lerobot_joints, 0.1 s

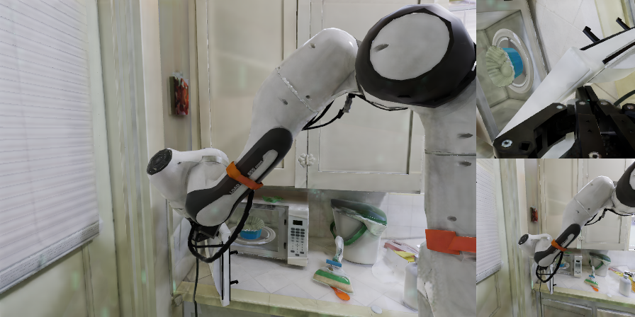R joints 29 2 -2 -125 -53 122 33, 558 122 249, 38 -56 -74, -28 69 -67, 1. Camera -78 423 561, 85 -52 -11, -52 -85 0
{"j1.pos": 29.2, "j2.pos": 2.2, "j3.pos": -2.4, "j4.pos": -125.2, "j5.pos": -52.7, "j6.pos": 121.9, "j7.pos": 33.1, "grip.pos": 1}

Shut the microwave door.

{"j1.pos": 26.6, "j2.pos": -5.9, "j3.pos": -4.9, "j4.pos": -135.0, "j5.pos": -57.0, "j6.pos": 126.9, "j7.pos": 31.7, "grip.pos": 1}
